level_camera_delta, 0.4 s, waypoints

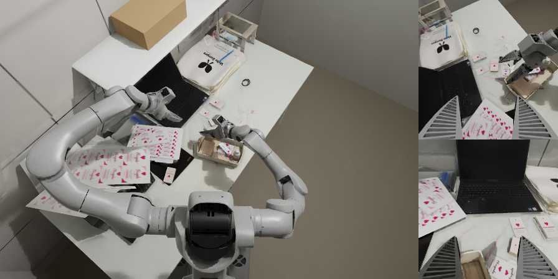R -4 1248 736, -53 66 53, 67 -6 74, 108. L -163 992 670, 34 84 42, 54 20 -82, 97. Camera 1374, 0 89 46, 100 0 0

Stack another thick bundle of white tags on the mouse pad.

R596502550491520502502 L500500500500500500502
